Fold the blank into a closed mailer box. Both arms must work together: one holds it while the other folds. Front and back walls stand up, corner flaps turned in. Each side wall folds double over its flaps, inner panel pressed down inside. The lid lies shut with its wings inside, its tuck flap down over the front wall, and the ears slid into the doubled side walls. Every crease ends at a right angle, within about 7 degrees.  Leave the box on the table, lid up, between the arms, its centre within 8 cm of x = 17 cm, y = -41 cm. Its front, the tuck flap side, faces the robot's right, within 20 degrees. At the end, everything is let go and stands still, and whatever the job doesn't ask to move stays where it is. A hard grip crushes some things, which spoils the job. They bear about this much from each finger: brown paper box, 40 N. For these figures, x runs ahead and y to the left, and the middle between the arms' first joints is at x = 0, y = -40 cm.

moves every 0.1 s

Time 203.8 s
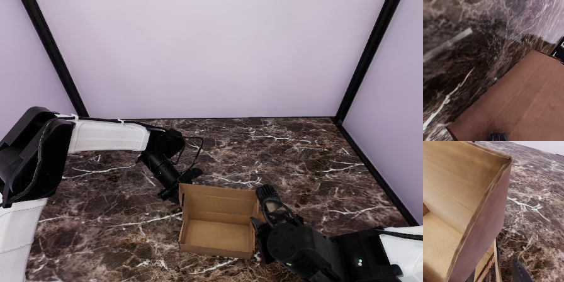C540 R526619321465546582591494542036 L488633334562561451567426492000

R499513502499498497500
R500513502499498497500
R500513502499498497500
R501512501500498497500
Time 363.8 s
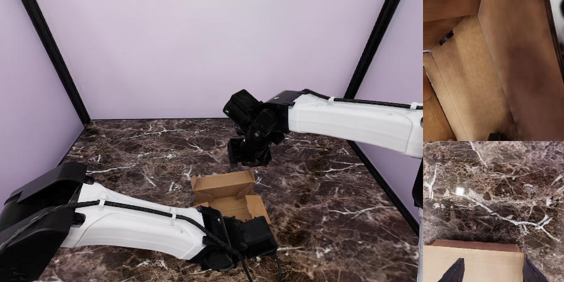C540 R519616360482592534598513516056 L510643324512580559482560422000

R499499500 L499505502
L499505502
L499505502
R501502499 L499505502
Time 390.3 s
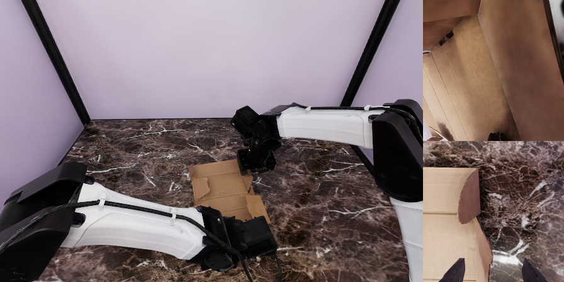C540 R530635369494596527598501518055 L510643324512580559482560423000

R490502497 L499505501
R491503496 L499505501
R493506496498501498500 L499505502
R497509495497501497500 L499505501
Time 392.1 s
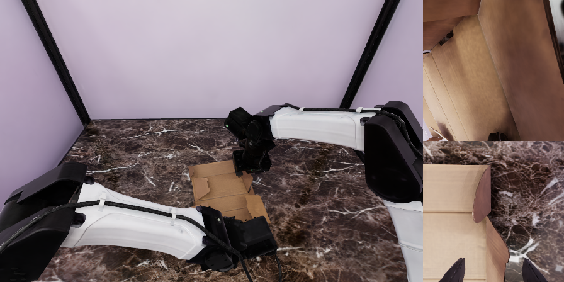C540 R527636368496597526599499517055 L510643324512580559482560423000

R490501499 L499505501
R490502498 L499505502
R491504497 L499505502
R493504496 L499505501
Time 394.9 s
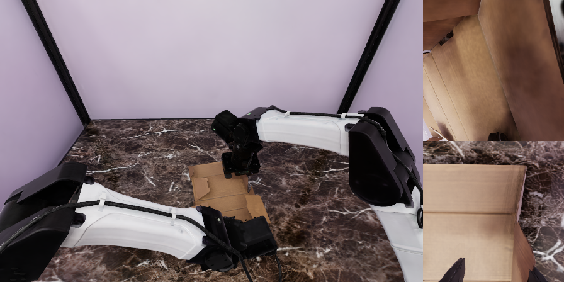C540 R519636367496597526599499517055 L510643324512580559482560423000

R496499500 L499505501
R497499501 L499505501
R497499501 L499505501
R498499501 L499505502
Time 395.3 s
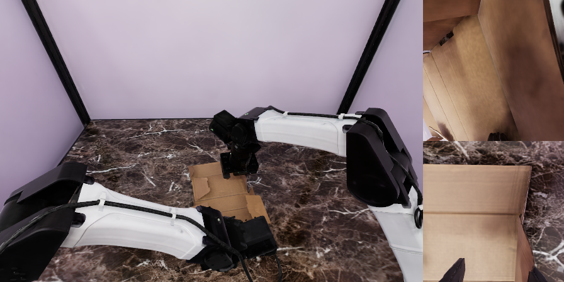C540 R518636367496597526599499517055 L510643324512580559482560423000

L499505501
L499505501
L499505501
L499505502
L499505501
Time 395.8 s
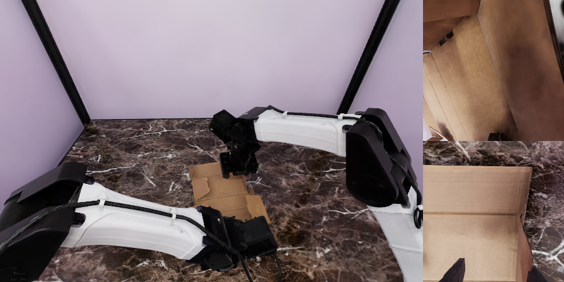C540 R518636367496597526599499517055 L510643324512580559482560423000

L499505501
L499505501
L499505501
L499505501
L499505501
L499505502
L499505501
L499505501
L499505501
R502500500 L499505502
R504500500 L499505501
R507499501 L499505501
R510499501 L499505501
R510499501 L499505501
R511498500 L499505502
R512494503 L499505501
R513492504 L499505501
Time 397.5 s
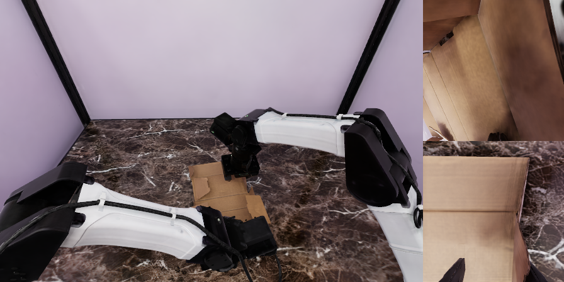C540 R520638366498597524599498516055 L510643324512580559482560423000

R513489505502499502500 L499505501
R509486505503498503500 L499505501
R506483504504498504500 L499505501
R502482504504498504500 L499505501
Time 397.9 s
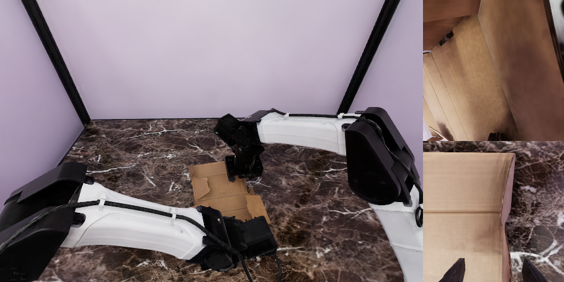C540 R523640366499597523599497516055 L510643324512580559482560423000

R501482503504498504500 L499505502
R501483504503498504500 L499505501
R501484503503498503500 L499505501
R501485503503498503500 L499505501
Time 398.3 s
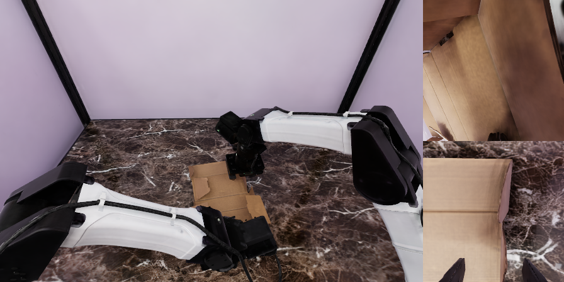C540 R523637367498597525599498517055 L510643324512580559482560423000

R500490502502499502500 L499505501
R500498500 L499505501
R500504499 L499505501
R500506498 L499505502
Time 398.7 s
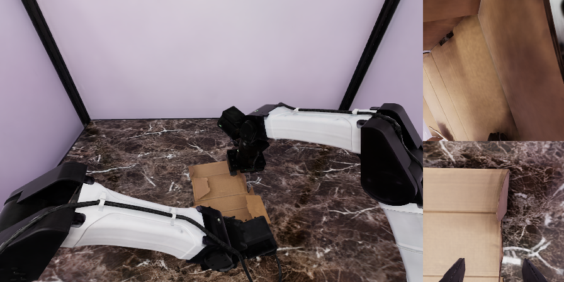C540 R523634367496596528598499517055 L510643324512580559482560423000

R500505498 L499505502
R500504499 L499505501
R500504499 L499505501
R500504499 L499505501
R500504499 L499505501
R500504499 L499505501
R500504499 L499505501
R502507514496500499500 L499505501
R503510528493500499500 L499505501
R504511535492500498500 L499505501
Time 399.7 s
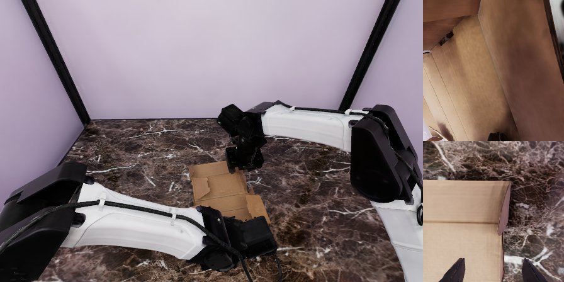C540 R522635373495597526599501516055 L510643324512580559482560423000

R509512531493499498500 L499505502
R511510519493498497500 L499505501
R508506512495497497500 L499505501
R503502509497497498500 L499505501
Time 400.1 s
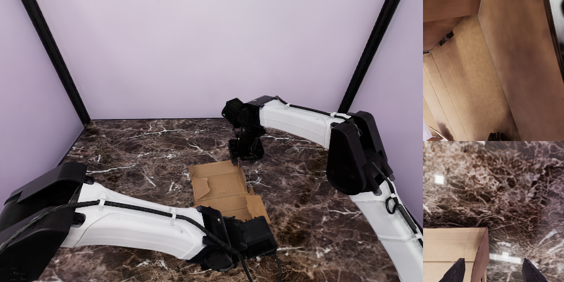C540 R525638383496598522599501515055 L510643324512580559482560423000

R505503502497497498500 L499505501
R508503499497498499500 L499505501
R508502498 L499505501
R509501499 L499505501
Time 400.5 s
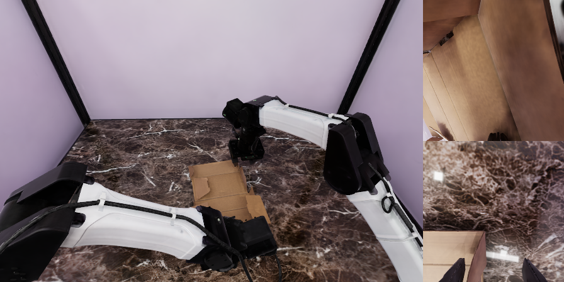C540 R526640383497598519599500517055 L510643324512580559482560423000

R508499500 L499505502
R505495501 L499505501
R504493502 L499505501
R504492502 L499505501
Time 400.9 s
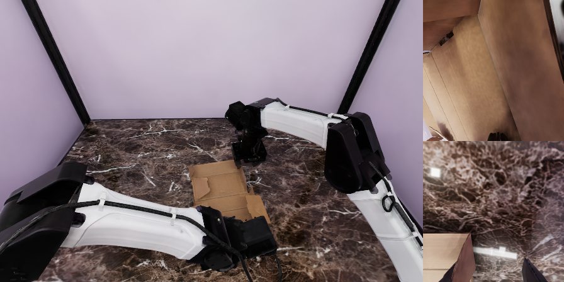C540 R529642382498599517599499517055 L510643324512580559482560423000

R504489503 L499505501
R503488503503499501500 L499505501
R503486503503499501500 L499505502
R503484503503499501500 L499505501
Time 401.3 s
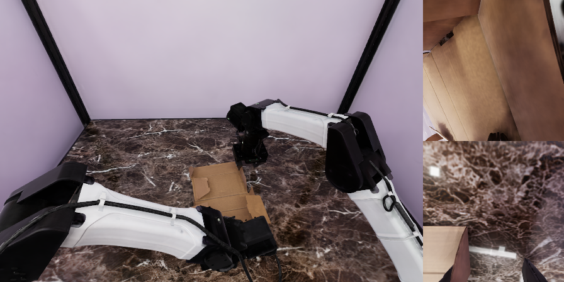C540 R530643382498599517599499517055 L510643324512580559482560423000

R503484503503499501500 L499505501
R504484503503500501500 L499505501
R504484503503500501500 L499505501
R503484503503500501500 L499505502
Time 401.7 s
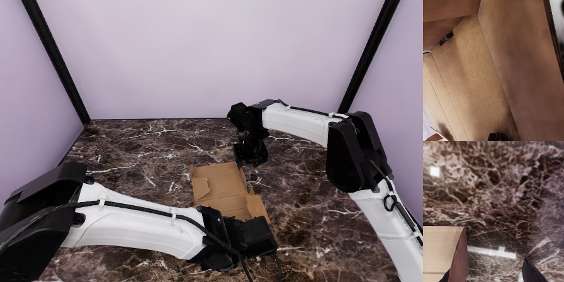C540 R530643382498599517599499517055 L510643324512580559482560423000

R503484503503500501500 L499505501
R502484503503500501500 L499505501
R501485503503500501500 L499505502
R500487503503500501500 L499505502
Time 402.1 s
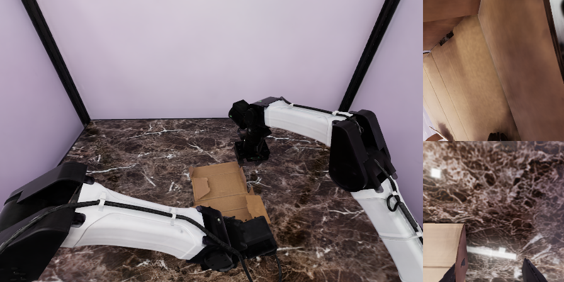C540 R531641383497598518599500517055 L510643324512580559482560423000

R500492501 L499505501
L499505501
R501503500 L499505501
R500504500 L499505501
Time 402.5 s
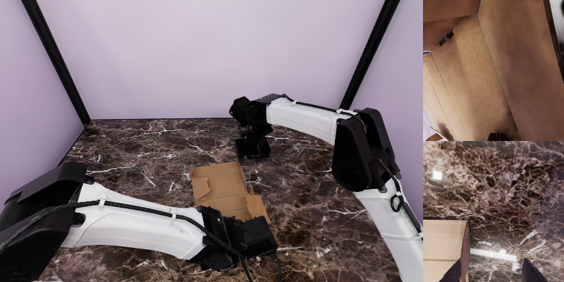C540 R531638383496598520599500517055 L510643324512580559482560423000

R500504500 L499505501
R500504500 L499505501
R500504500 L499505501
R499504500 L499505501
R499503500 L499505502
R500503499 L499505501
R500503500 L499505501
R498503500 L499505501
R496502499 L499505502
R491499498 L499505501
R487497498 L499505501
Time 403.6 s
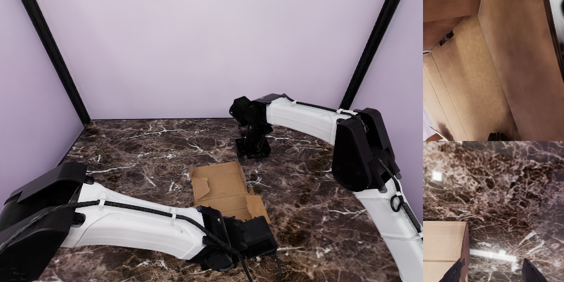C540 R530638384496598521599500517055 L510643324512580559482560423000

R483490491 L499505501
R481487482 L499505501
R488486470497500498500 L499505501
R495482465497501499500 L499505501
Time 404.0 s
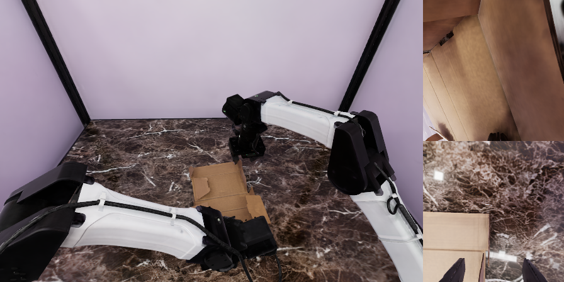C540 R525635380497598520598499519055 L510643324512580559482560423000

R502477463 L499505501
R504466464500503501500 L499505502
R500466479503503503500 L499505501
R497475489503503503500 L499505501
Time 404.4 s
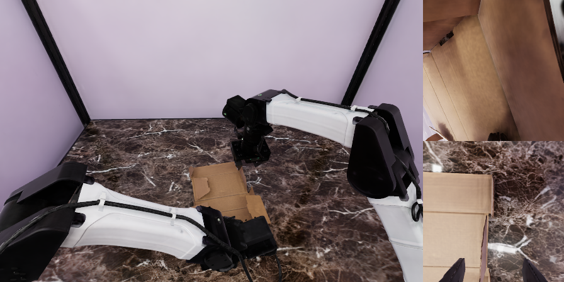C540 R527629370497598519598499519055 L510643324512580559482560423000

R497488495502503502500 L499505501
R500498497 L499505502
R500498497 L499505501
R498496498 L499505501
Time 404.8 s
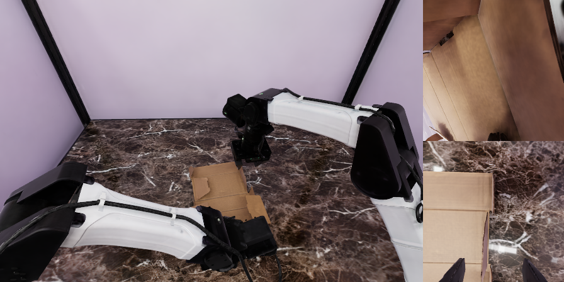C540 R527628370497598519598499518055 L510643324512580559482560423000

R498495498 L499505501
R498495498 L499505502
R498495499 L499505501
R499495500 L499505501
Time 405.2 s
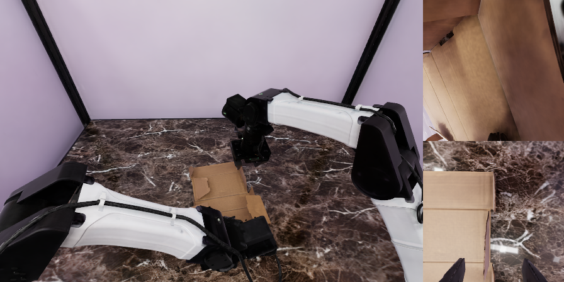C540 R526628369497598519599500517055 L510643324512580559482560423000

R500496501 L499505501
R500498501 L499505501
L499505501
L499505501
L499505502
R502495488495500501507 L499505501
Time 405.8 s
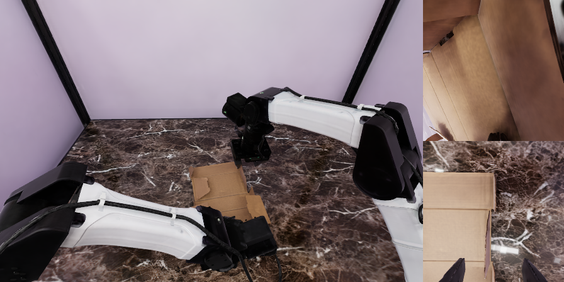C540 R526627369497598520599500517056 L510643324512580559482560423000

R503490475491500502507 L499505501
R505486462487500503510 L499505501
R506484453484500504506 L499505501
R505492446482500505509 L499505501
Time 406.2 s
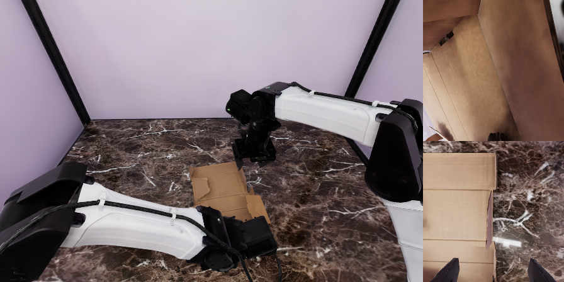C540 R527622362494599513599504516067 L510643324512580559482560423000

R504501443481499505506 L499505502
R503509445481499504500 L499505501
R500509459485499504500 L499505502
R499507466488499504505 L499505501
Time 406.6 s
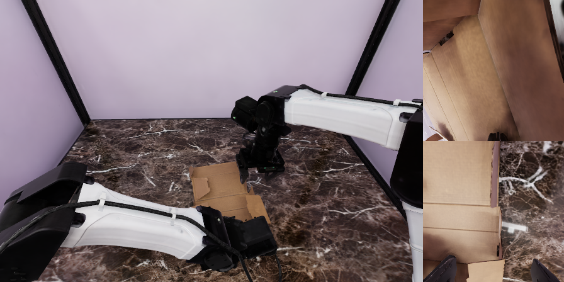C540 R529622349491600501598509516072 L510643324512580559482560423000

R499506470489500504505 L499505501
R499505472490500503500 L499505501
R497504475491500504500 L499505501
R496504479492500503500 L499505501
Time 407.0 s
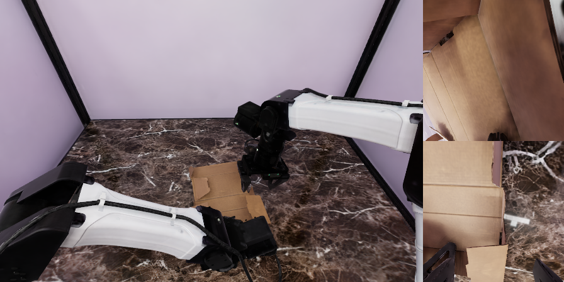C540 R530623343489599495598512516075 L510643324512580559482560423000

R497505481493500503500 L499505501
R497504483493500503500 L499505501
R498504482493499503500 L499505501
R497503483493499503500 L499505501
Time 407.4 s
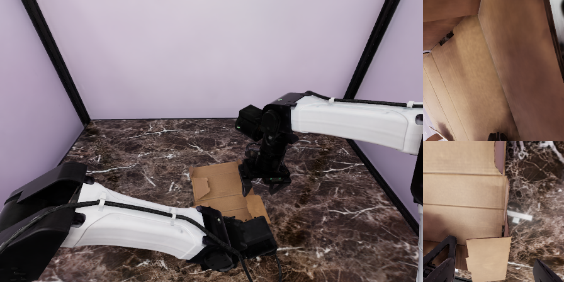C540 R530624339487599492598514516075 L510643324512580559482560423000

R497503484494500502500 L499505501
R497503487495500502500 L499505501
R497504490495500501500 L499505501
R498503492495500501500 L499505502
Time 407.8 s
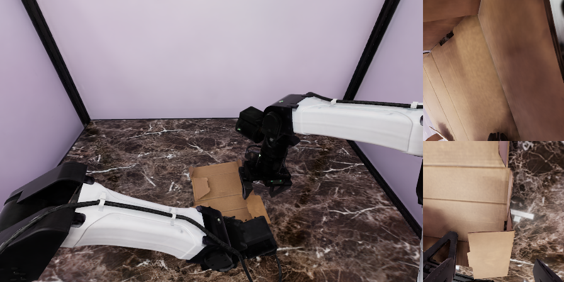C540 R530624338486599491598515516075 L510643324512580559482560423000

R498503493495500501500 L499505501
R498503493495500501500 L499505501
R499504494496500501500 L499505501
R500504495497500500500 L499505501
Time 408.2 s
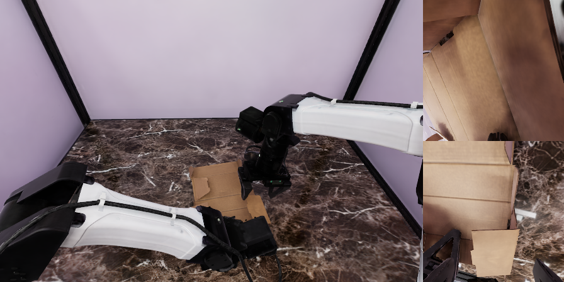C540 R529623337485598489597517516075 L510643324512580559482560423000

R501504496 L499505501
R502504497 L499505501
R502503498 L499505502
R502503498 L499505501
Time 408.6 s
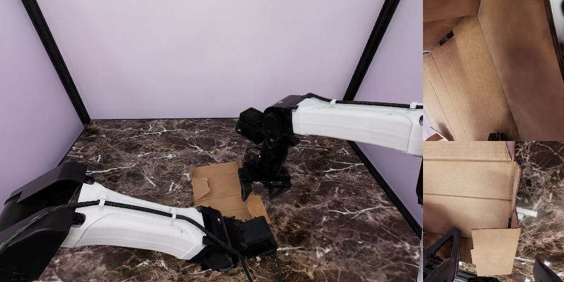C540 R529624336484598488597517515075 L510643324512580559482560423000

R501502499 L499505501
R501502500 L499505501
R501502500 L499505501
R501502500 L499505501
R500502500 L499505501
R500502500 L499505501
L499505501
L499505501
L499505501
L499505501
L499505501
L499505501
L499505502
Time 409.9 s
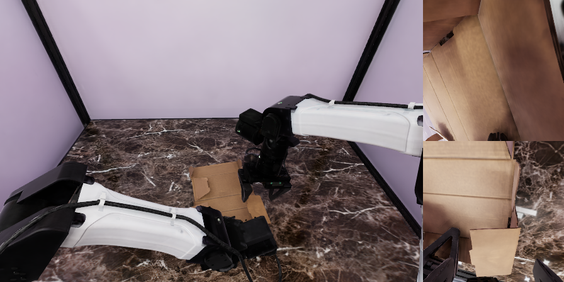C540 R529624336485598487597517515075 L510643324512580559482560423000

L499505501
L499505501
R500509499 L499505501
R499518498 L499505501
R499525499 L499505501
R497525503 L499505501
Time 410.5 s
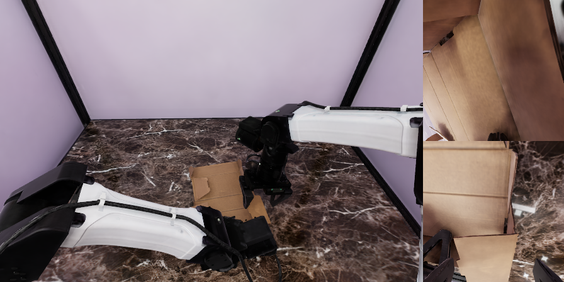C540 R530630333487598484598515515075 L510643324512580559482560423000

R498518506502500502500 L499505502
R501510508503500501500 L499505501
R504503509504500500500 L499505501
R507499509505500500500 L499505501
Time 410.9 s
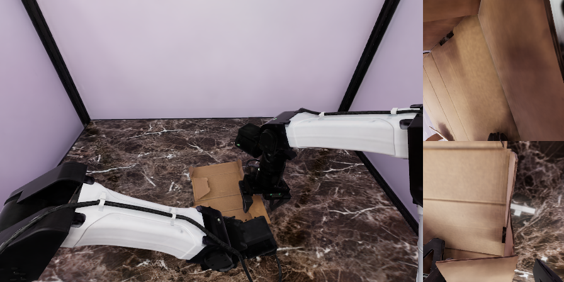C540 R531633333488598485598514515075 L510643324512580559482560423000

R511497509506500499500 L499505501
R513493509507500499500 L499505502
R516488510509500498500 L499505501
R518483512511500498500 L499505501
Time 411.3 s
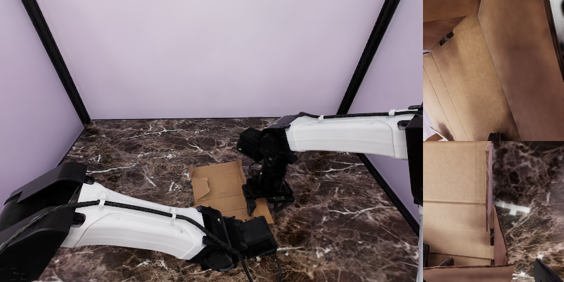C540 R534636333493599486598509515075 L510643324512580559482560423000

R519481514513500499500 L499505501
R519482514513500500500 L499505501
R519486514514500501495 L499505501
R517489514515500501495 L499505502
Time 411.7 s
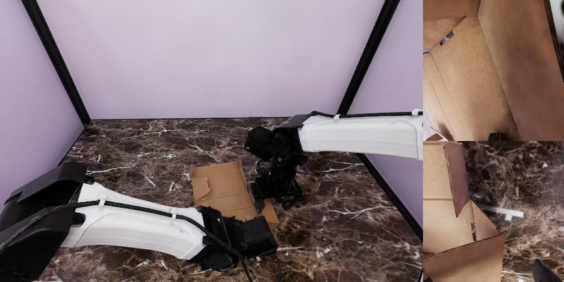C540 R540634333496600493599505515073 L510643324512580559482560423000

R514491514516500501492 L499505502
R511492516517499501492 L499505501
R508493516517499502492 L499505501
R507494516516499503492 L499505501
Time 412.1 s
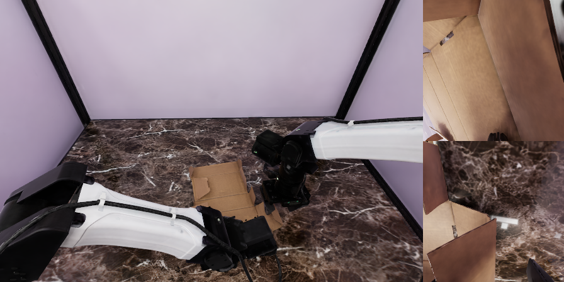C540 R545635333498600502599502515062 L510643324512580559482560423000

R504493516513499504492 L499505501
R502493516513500504492 L499505502
R500494516513499505492 L499505502
R501495514511499504492 L499505501
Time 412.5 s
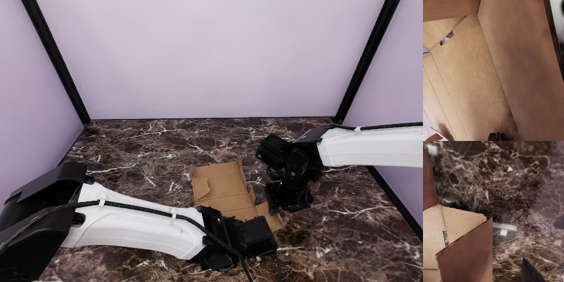C540 R547637334497600508599501515051 L510643324512580559482560423000

R501494514510499504492 L499505501
R499491515509499504495 L499505501
R498490513508499503500 L499505502
R498488513507499503500 L499505501
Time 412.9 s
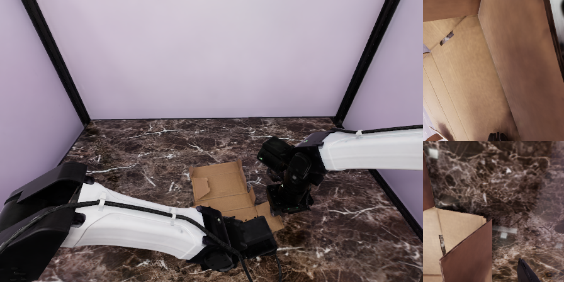C540 R547638334497599510599502515046 L510643324512580559482560423000

R499488512507499503500 L499505501
R499488512507499503500 L499505501
R499488512507499503500 L499505501
R499489510506499503500 L499505501
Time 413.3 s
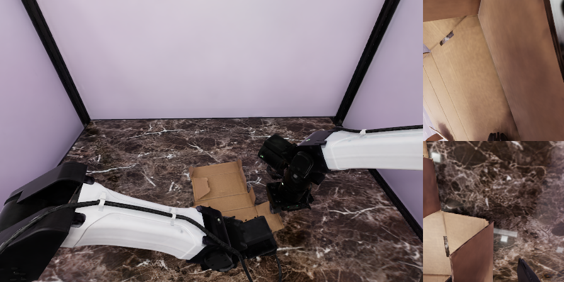C540 R546636336495599514599503516046 L510643324512580559482560423000

R500493507504499501500 L499505501
R501498503 L499505501
L499505501
L499505501
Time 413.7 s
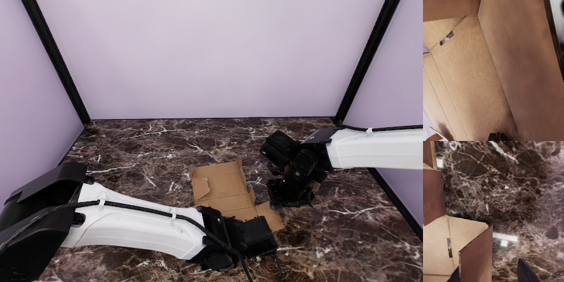C540 R546635338494598517599503517046 L510643324512580559482560423000

L499505501
R500502499 L499505501
R500502499 L499505501
L499505501
L499505502
L499505502
L499505501
L499505501
R499502499499501500495 L499505501
R498503499499501500495 L499505501
R498503499499501500492 L499505501
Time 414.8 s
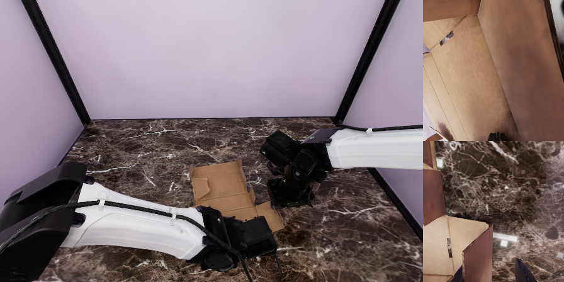C540 R546635338494598517599503517040 L510643324512580559482560423000

R497503499499501500492 L499505501
R498502500499501500492 L499505501
R498502500499501500492 L499505501
R498501500499501500492 L499505501
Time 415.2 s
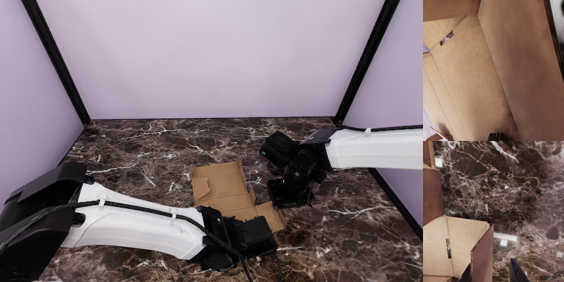C540 R546635337494599516599503517029 L510643324512580559482560423000

R498501500499501500492 L499505502
R498500500500501501492 L499505501
R498499501500501501492 L499505501
R498498501500500501492 L499505501
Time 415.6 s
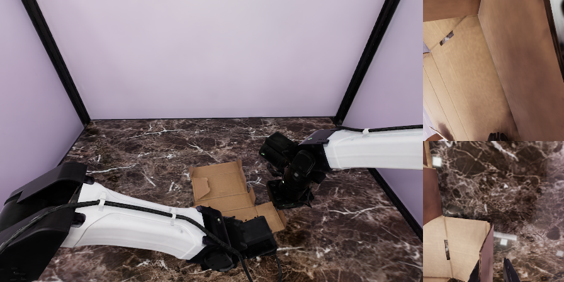C540 R547636337495599516599503516018 L510643324512580559482560423000

R498498501500500501492 L499505501
R498498501500500501493 L499505501
R498498501500500501494 L499505501
R498498501 L499505501
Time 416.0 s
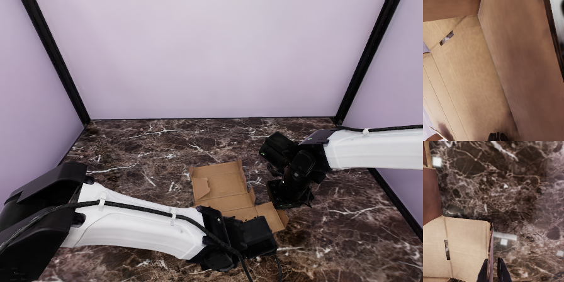C540 R546636337495599516599503516008 L510643324512580559482560423000

R498498501 L499505501
R498499500 L499505502
R499499500 L499505501
L499505501
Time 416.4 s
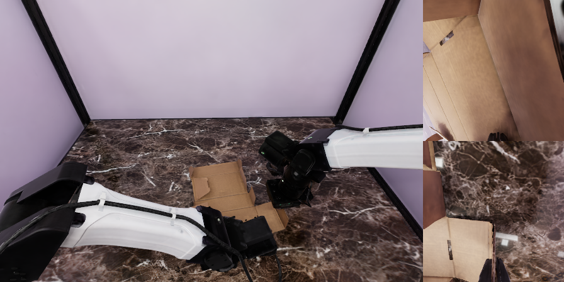C540 R546636338494599516599503516006 L510643324512580559482560423000

R500500500500500500495 L499501501
R501500499500500500495 L499497501
L499484501
L500471501
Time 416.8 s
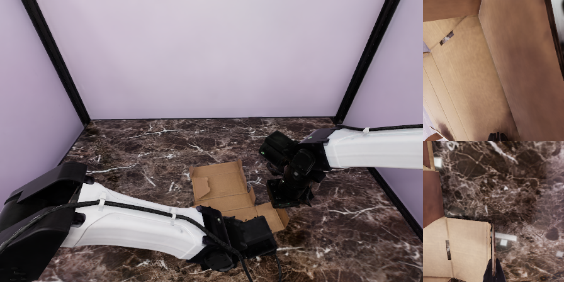C540 R546636338495599516599503516001 L509643324511580559481560422000

L495457501499494497500
L493444501498489493500
R500500500500500500506 L495436503499485488500
L497429506501479482507
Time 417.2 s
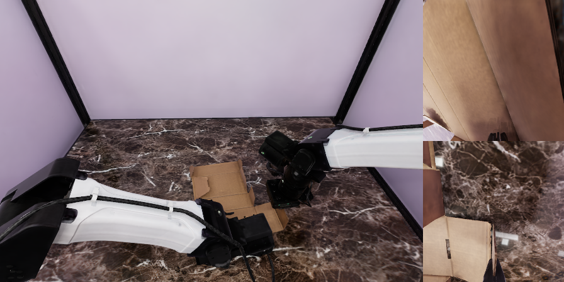C540 R546636337494599515599504516001 L502640322500585553481552417000

L500425509503475477507
L499426510503472474509
L497429510503470474506
L498438510503469474510
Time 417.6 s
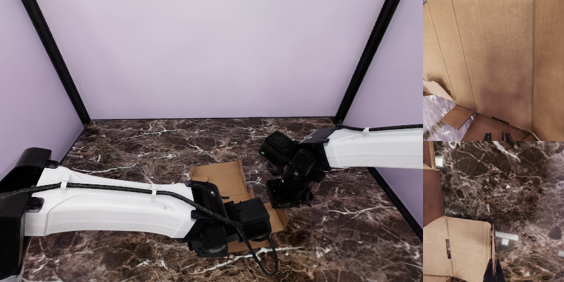C540 R546636337494599515599504516001 L497631322496586550506550414009

L501445510503469474507
L502452510503469474511
L503455510503469474507
L504455511504469473511
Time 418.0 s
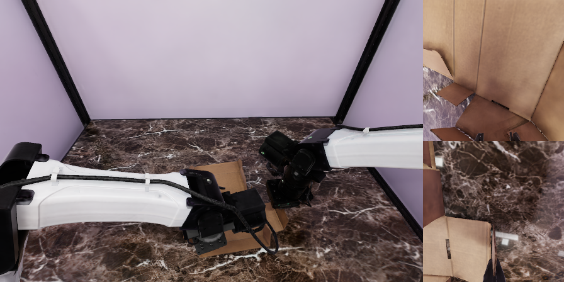C540 R546636337494599515599504516001 L493629322490589545533546418022

L505453511504468472507
L506452512504468472511
L506453512504468472507
L506454512505469473511
